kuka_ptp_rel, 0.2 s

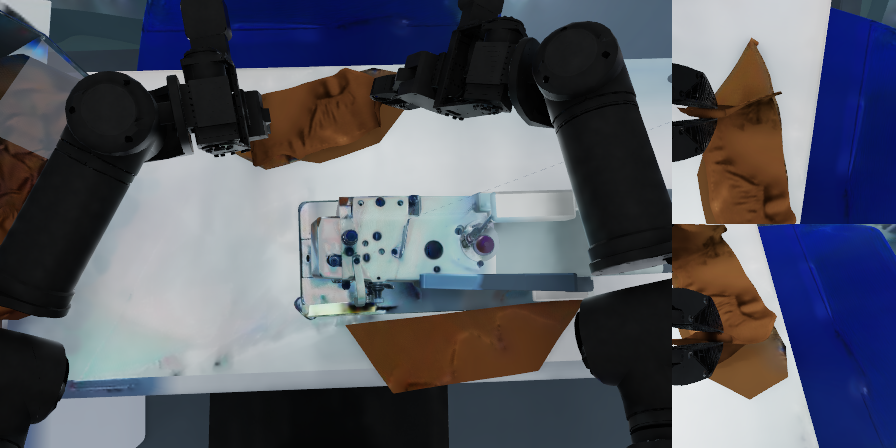R joints -69 -9 48 -24 -102 62 -29, 604 -71 81, 20 39 -90, -18 -89 -42, 9. L joints -55 21 -47 -63 123 52 77, 547 126 91, 19 -3 -98, 16 -99 6, 9. Camera 321 20 862, 11 -3 -99, 0 -100 3

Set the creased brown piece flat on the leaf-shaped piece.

R: PTP_REL {A1 4.49, A2 -1.27, A3 -6.56, A4 -3.69, A5 -7.03, A6 -3.78, A7 -9.98}
R: GRIP(0.0)
L: PTP_REL {A1 0.53, A2 -0.72, A3 0.28, A4 -0.12, A5 0.13, A6 -2.55, A7 1.57}
L: GRIP(0.0)
